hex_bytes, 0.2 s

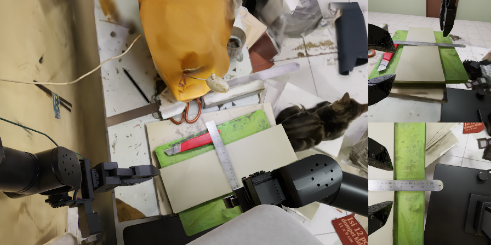R 155 944 43, -2 100 4, -93 0 -36, 56. L -83 927 95, 78 61 11, -59 78 -20, 39. Camera 1029, 0 97 25, 100 0 0

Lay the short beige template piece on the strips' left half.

7F37FD6DF7F68038013E380080080080080080090A
